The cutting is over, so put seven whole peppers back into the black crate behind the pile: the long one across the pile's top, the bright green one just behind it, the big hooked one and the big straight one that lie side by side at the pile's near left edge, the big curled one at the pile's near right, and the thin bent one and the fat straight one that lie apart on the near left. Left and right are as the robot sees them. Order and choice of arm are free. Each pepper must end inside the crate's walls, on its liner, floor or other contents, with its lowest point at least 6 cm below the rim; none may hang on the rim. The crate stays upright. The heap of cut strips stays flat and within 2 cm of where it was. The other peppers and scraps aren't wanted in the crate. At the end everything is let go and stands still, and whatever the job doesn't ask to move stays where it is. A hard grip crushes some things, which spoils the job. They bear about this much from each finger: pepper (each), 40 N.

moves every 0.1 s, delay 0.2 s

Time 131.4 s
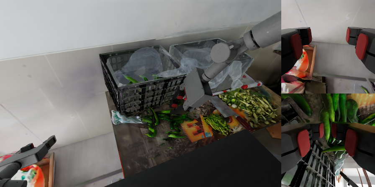C545 R552665380469594513495512401047e612507331 L344707347471568568593502537106e394635205 E480546

R499506502
R499505501500500500511
R499505501
R500505501
R500505501500500500512
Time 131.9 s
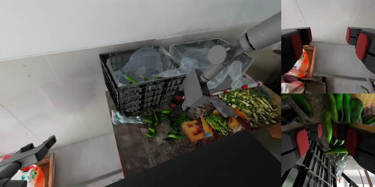C545 R551667381469594513495512401031e611509333 L344707347471568568593502537106e394635205 E480546

R500505501
R500504500500499500495
R500502500500499499495
R500501500500500499495
R500501500500500500495
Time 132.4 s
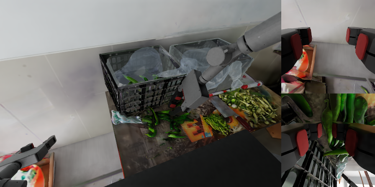C545 R551669382469594514496513401037e611511334 L344707347471568568593502537106e394635205 E480546

R500501500500500500495
R499501500500500500495
R500502500500500500495
R500503500500500500496
R500503500500500500495
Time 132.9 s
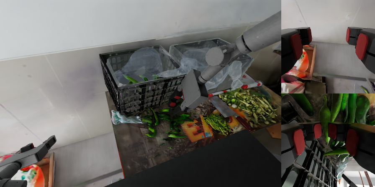C545 R551669382469594513496513401009e610511334 L344707347471568568593502537106e394635205 E480546

R500503499
R500503500
R499503500
R500503500
R500502501
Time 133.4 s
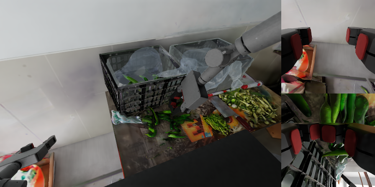C545 R550671381469594513496512401001e610511335 L344707347471568568593502537106e394635205 E480546

hold
R500501500501500500509
hold
R500500501
R500497499
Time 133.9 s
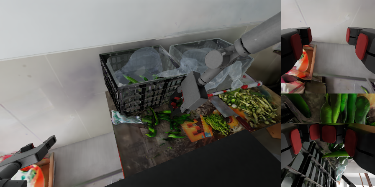C545 R551672382469594514496513401001e609512335 L344707347471568568593502537106e394635205 E480546

R501495498
R501493498
R501492497
R500494498
R500494498
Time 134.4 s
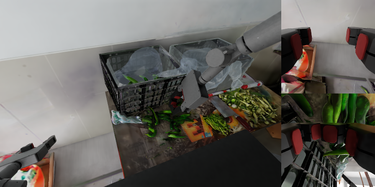C545 R551668382469594515496514401001e610510333 L344707347471568568593502537106e394635205 E480546

R501493497
R501494498
R500498500
hold
hold
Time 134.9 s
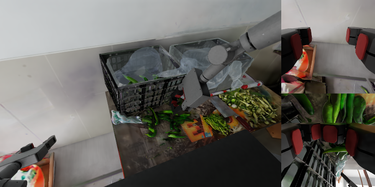C545 R551666382469594515496514401001e611507331 L344707347471568568593502537106e394635205 E480546

hold
R501496497
R502492494
R503486491500500500540
R505483489500500500540
R504486491500500500540
R503490494500500500540
